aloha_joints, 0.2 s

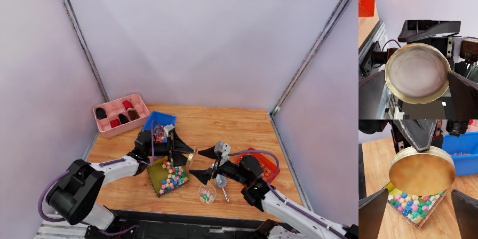R joints 36 61 27 33 -32 1, 226 -28 232, 36 93 -2, 93 -36 -3, 91. L joints -27 87 39 45 55 -88, 246 2 242, 13 -99 -2, 2 -2 100, 85. Camera -92 31 849, 66 3 -75, 7 -100 2
[-0.469, 1.523, 0.682, 0.791, 0.969, -1.540, 0.93, 0.629, 1.073, 0.471, 0.580, -0.565, 0.023, 0.99]

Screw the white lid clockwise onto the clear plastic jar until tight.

[-0.469, 1.523, 0.682, 0.791, 0.969, -1.540, 0.79, 0.655, 1.111, 0.523, 0.613, -0.531, 0.024, 1.00]
